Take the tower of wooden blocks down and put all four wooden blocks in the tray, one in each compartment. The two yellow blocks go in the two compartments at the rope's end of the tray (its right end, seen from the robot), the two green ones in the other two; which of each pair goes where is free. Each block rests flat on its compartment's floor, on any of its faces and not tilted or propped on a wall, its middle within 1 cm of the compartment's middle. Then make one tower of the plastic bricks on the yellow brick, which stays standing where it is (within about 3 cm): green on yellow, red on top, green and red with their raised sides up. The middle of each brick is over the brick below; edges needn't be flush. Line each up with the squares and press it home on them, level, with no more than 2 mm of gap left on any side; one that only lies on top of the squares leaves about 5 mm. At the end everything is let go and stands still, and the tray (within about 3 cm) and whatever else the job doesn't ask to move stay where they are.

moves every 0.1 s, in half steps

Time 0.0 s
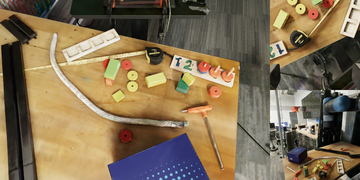C563 R504557361499600498426501567085

R509512489500500500460
R519522482500500500460
R514548470500500500460
R509570461
R498588452500498500460
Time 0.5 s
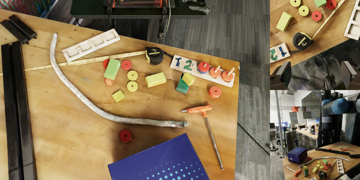C563 R505561358499600497426501567053

R490598445498494501475
R483592446485470513490
R477582448471446522490
R494570453455422528500
R512560456442406531500
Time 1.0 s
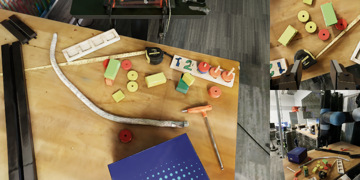C563 R503573349493599486415502552035

R550552457434398527500
R582546457428394524500
R603542457426392515500
R614542458423390508500
R617540456422390498500
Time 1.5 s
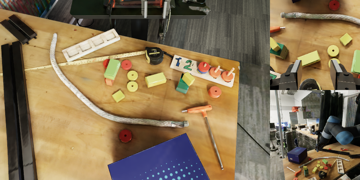C563 R514580341503586449400502499035

R616540454423390489500
R603542455426394481500
R589546453431398474500
R579568451448424479500
R571590448466450484500
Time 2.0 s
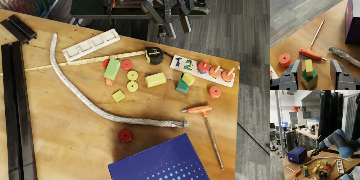C563 R529587333542562433415501447035

R558608454481472490500
R549624461490486495500
R537614476497494497500
R527600488
R516570497
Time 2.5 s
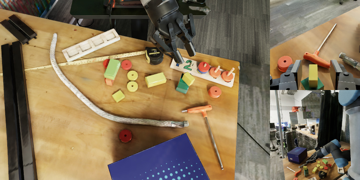C563 R535602327549556433420499440035

R510546502
R507526505
R505516506
R504510505
R504506505
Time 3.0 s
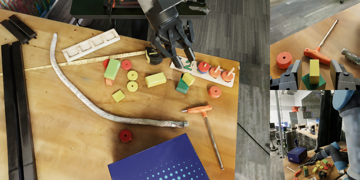C563 R536607327549556434420500440035

R504506505
R503504503
hold
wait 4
R507514489
R513528478
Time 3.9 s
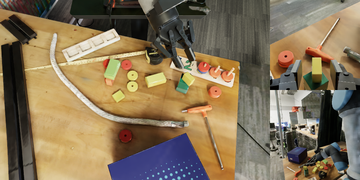C563 R537608327550556434420500440035

R523546465
R529558457
R528556458
R524552464
R518536475
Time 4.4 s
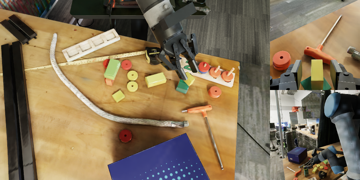C563 R540616322550556434420501440035

R510524484
R505512490497500500473
R502504493497500500473
R497488497497500500465
R496474498500500500465
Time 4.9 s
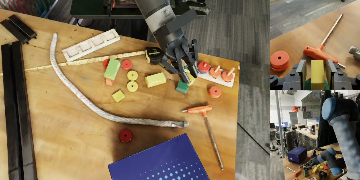C563 R541617321550556434420500440020

R472466510500500500475
R448462523500498500486
R411466544500486500486
R389472555500476500486
R399478554497474500490
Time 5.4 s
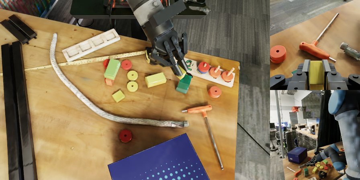C563 R532613325553557437423501436014

R402488551498466501490
R412486551496460498490
R408494552499452498490
R415488551497450497490
R394488561497436497490
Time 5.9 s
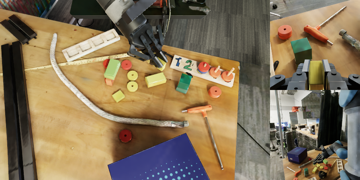C563 R519613332564557448437501423014

R409486553497444497490
R385486569497428497490
R364484581497414497490
R346484591497402497490
R332486598497394497490
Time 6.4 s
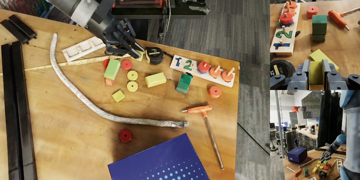C563 R501613341578557476470501405014

R324486602497390497490
R320494603499388496490
R317500603499388496490
R319520599499398496490
R322538593499406496490
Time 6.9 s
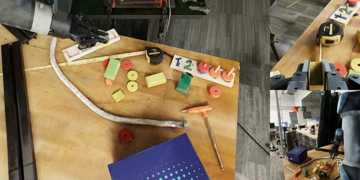C563 R475613356580557522526501403014

R350562577500428497490
R377580562500448497490
R416580543499468498490
R445576528499482498490
R469554516500492500490
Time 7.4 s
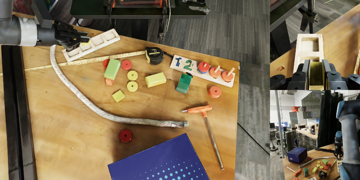C563 R459624365572556542550500414014

R481534508
R490518503
R494508502
R496504501
hold
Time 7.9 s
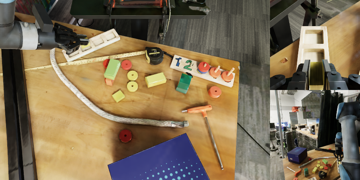C563 R457627366571556543551501414014

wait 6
R500500503
R498502507499502498490
R498506507
R498510507
R500514503
R501516502
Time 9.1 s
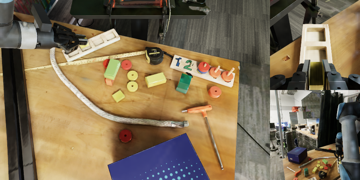C563 R456628366572556542551500414014

R503516500
R504518502
R504518502
R504518502
R504514502502500499515
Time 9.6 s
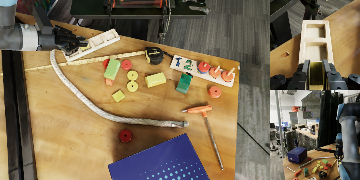C563 R456630366572556542550500414014

R504510502502500499515
R504506502502500499515
R504504502500500500515
R504504502500500500512
R504502502
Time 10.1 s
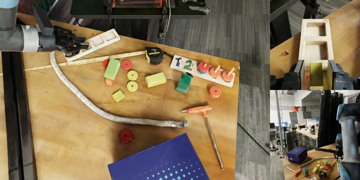C563 R456631366572556542550500414029

hold
hold
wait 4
R499484498
R499470498
R509444492500500500524
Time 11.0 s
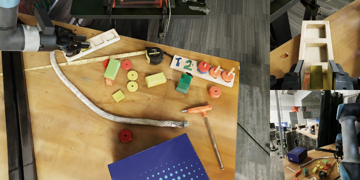C563 R457630367572555542550500414029

R522422486500502500524
R557410468500512503524
R591402449497524505524
R623414432496540508515
R650428420496554511500
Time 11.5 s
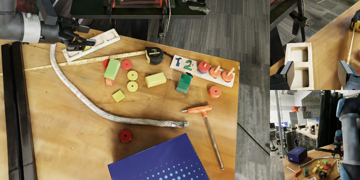C563 R467618361574557535543500410053

R666446412495564512500
R675460407496570514500
R680470403496574514500
R683476403498574513500
R683478403499574514500
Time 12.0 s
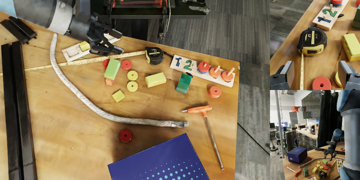C563 R493612347577563507508501400053

R683480403499574514500
R682482406500570513500
R682484406502568512500
R669492415501552507500
R655498423501538504500
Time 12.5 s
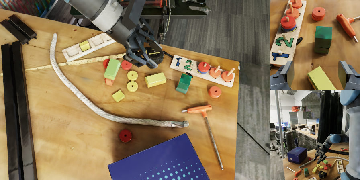C563 R519611333570569481473501404053

R624508442500524503500
R593518458498514501500
R559518474500506500500
R534514484
R518510493
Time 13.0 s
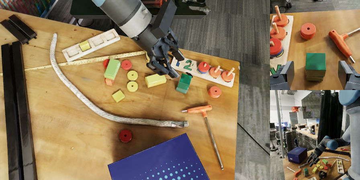C563 R532612326568569475466500406053

R507506496
R504504499
hold
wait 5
R507512496
R513524494500502500500
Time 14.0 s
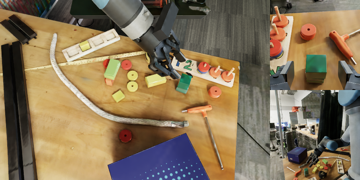C563 R533613326568569475466500406053

R525544492
R535558489500504500500
R538564489
R539566488
R533556490
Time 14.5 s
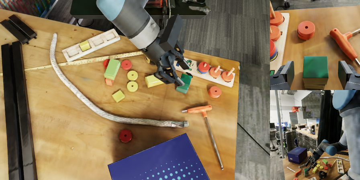C563 R538621324567569474464500407053

R528546492
R519532494
R512520498
R507512499500500500473
R503506500500500500473
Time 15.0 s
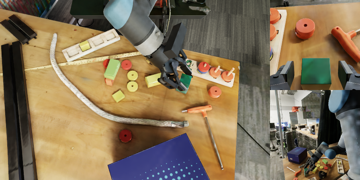C563 R541626323567569474464500407053

R501488502500500500460
R501472502500500500460
R488448513500500500460
R475426524500498500469
R440420550500488500469
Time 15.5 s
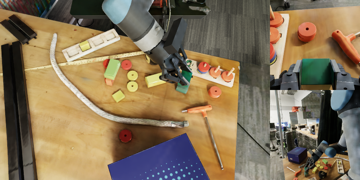C563 R540621324567569475464500407031

R413420577500476500469
R385436603500460500490
R365448619498446501490
R354464631497434500490
R348474639499428498490
